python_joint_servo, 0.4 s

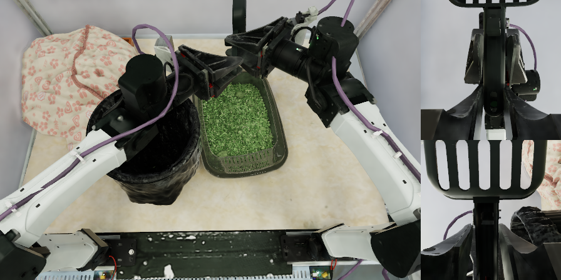R joints 18 88 80 -1 -32 87, 411 -57 361, 64 75 -15, -13 -8 -99, 31. L joints -38 88 74 12 11 -98, 357 -56 367, 65 -76 -4, 14 7 99, 21. Camera 39 3 789, 35 -2 -94, -2 -100 1
right.servo_j([0.310, 1.544, 1.399, -0.017, -0.554, 1.510])
right.gripper.move(0.031)
left.servo_j([-0.662, 1.543, 1.292, 0.210, 0.191, -1.703])
left.gripper.move(0.021)

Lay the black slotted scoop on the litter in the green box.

right.servo_j([0.310, 1.545, 1.400, -0.020, -0.553, 1.510])
right.gripper.move(0.000)
left.servo_j([-0.662, 1.543, 1.292, 0.214, 0.191, -1.702])
left.gripper.move(0.061)
